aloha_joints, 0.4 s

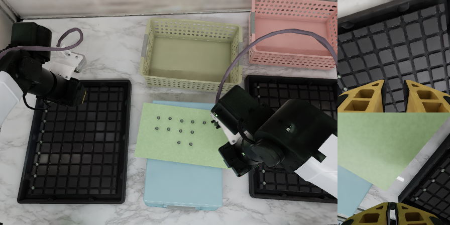R joints 42 92 80 -77 0 11, 218 -118 151, 1 1 -100, 48 -88 -1, 7. L joints -1 105 87 -60 3 16, 392 285 121, 21 -7 -98, -31 -95 0, 18. Camera 145 32 694, 32 0 -95, -3 -100 -1
[-0.015, 1.834, 1.522, -1.041, 0.047, 0.276, 0.19, 0.726, 1.605, 1.393, -1.341, 0.000, 0.194, 0.08]

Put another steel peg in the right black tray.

[-0.186, 1.750, 1.500, -1.112, 0.021, 0.169, 0.19, 0.627, 1.444, 1.209, -1.343, 0.000, 0.239, 0.03]
